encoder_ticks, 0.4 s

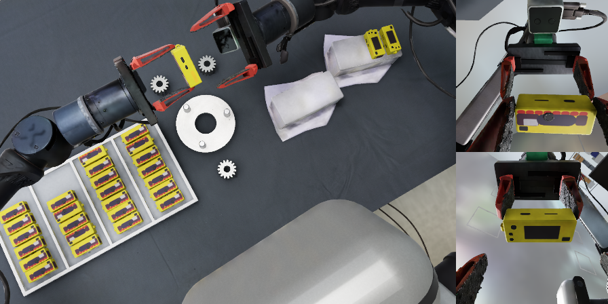R joints 24 131 -83 105 -50 28, 437 -111 344, -7 97 23, -84 7 -54, 85. L joints -30 151 -83 -87 26 -47, 453 -58 331, -6 -100 -2, 85 -6 53, 60. Camera 217 8 919, 15 -10 -98, -55 -84 0
2322,3539,1105,3241,1475,2370,85,1709,3768,1098,1057,2341,1508,60

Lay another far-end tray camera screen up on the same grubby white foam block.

2321,3595,1086,3251,1500,2351,87,1709,3768,1098,1057,2342,1508,47
